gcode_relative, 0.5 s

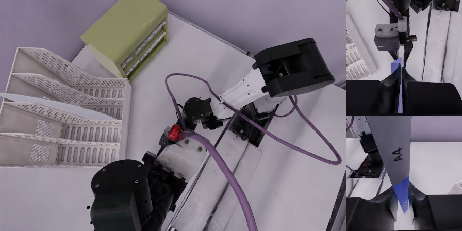R 166 57 176, -11 99 6, 99 11 0, 16. L 159 31 322, 7 -67 -74, -100 -7 -3, 2. Camera 150 21 736, 14 -21 -97, -85 -53 -1

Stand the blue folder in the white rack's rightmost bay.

T1 G91 G1 X-0.6 Y-0.1 Z-0.9 A0.2 B0.2 C0.5 S0.0
T2 G91 G1 X0.0 Y0.5 Z0.6 A0.1 B0.4 C0.2 S6.2
